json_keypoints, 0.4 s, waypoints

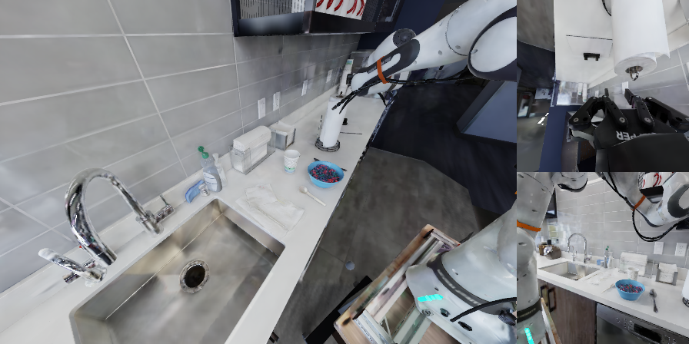R 704 -417 387, 64 -51 -57, 62 78 0, 43. Camera 158 511 596, 66 -38 -65, -52 -85 -3
{"arm": {"points": [626.4, -355.7, 455.2, 683.8, -442.1, 387.2, 723.3, -392.6, 387.0]}}

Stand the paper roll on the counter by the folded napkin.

{"arm": {"points": [641.2, -354.8, 389.6, 699.2, -441.4, 322.3, 738.5, -391.9, 322.1]}}
